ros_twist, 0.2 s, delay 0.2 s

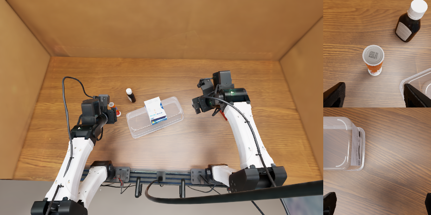R 317 -190 211, 37 21 -90, 44 -90 -2, 89. L 285 260 161, 65 3 -76, 4 -100 0, 58. Camera -8 -21 874, 41 3 -91, 3 -100 -2

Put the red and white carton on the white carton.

right_twist: {linear: {x: 0.013, y: -0.119, z: -0.041}, angular: {x: 0.02, y: -0.04, z: 0.02}}
right_gripper: {position: 0.090}
left_twist: {linear: {x: 0.000, y: 0.000, z: 0.000}, angular: {x: 0.00, y: 0.00, z: 0.00}}
left_gripper: {position: 0.058}
